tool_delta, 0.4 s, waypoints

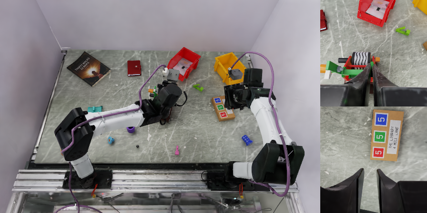R 334 801 506, -16 82 55, 96 0 27, 24. L 67 754 535, 23 34 91, 97 -2 -24, 4. Camera 953, 3 85 52, 100 -3 0

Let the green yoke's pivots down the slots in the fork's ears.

R500500500500500500499 L488500504500500500496
